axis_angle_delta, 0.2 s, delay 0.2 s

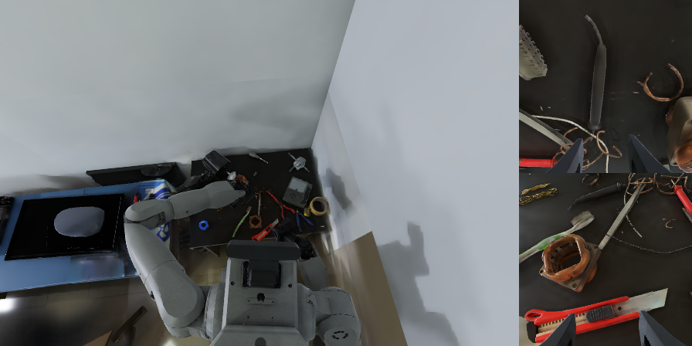R 338 -89 98, 59 57 -58, 52 -81 -26, 43. L 525 73 60, 18 -16 -97, 70 71 1, 31. Camera 78 16 1362, 41 -1 -91, 2 -100 2

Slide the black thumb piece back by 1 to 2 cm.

right position: 0.1 0.0 0.1; rotation: 0.24 -0.94 -0.25 0.8; gripper: 4.5
left position: -0.2 -0.3 -0.1; rotation: -0.26 0.81 -0.53 0.9; gripper: 3.0
